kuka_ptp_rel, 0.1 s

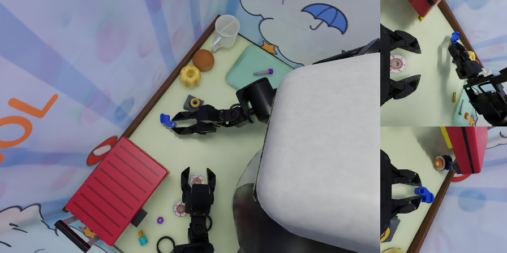R joints 9 -40 44 -125 -25 26 -20, 351 -26 64, 71 46 -53, 57 -82 5, 25. L joints 44 47 -20 -146 4 36 -12, 182 60 73, 39 -62 -68, -85 -53 0, 60. Camera 200 85 871, 12 -17 -98, -82 -58 0

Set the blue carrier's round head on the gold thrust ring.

R: PTP_REL {A1 -1.43, A2 -2.20, A3 -1.40, A4 -1.27, A5 -2.69, A6 2.41, A7 2.98}
R: GRIP(12.1)
L: PTP_REL {A1 -3.38, A2 -1.66, A3 -1.80, A4 1.12, A5 -0.23, A6 0.56, A7 -1.00}
L: GRIP(60.2)
